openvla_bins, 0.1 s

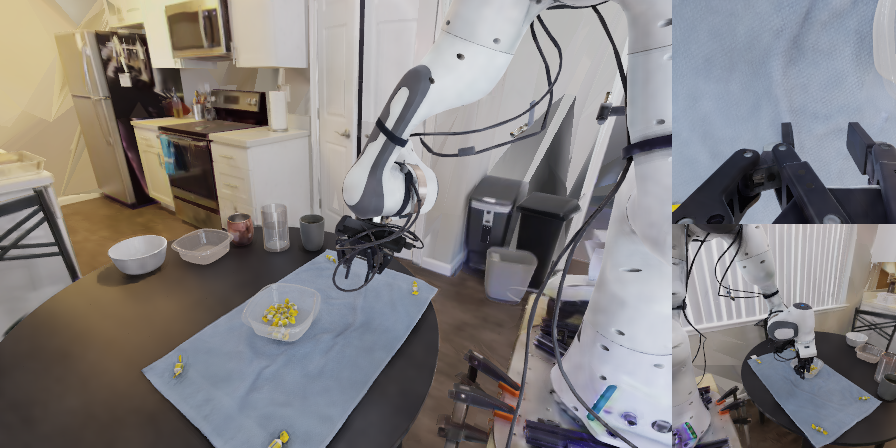R 51 129 830, -18 88 44, -94 -29 18, 44. Camera 568, 0 -92 -40

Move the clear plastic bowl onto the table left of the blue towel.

114 133 119 129 127 130 127
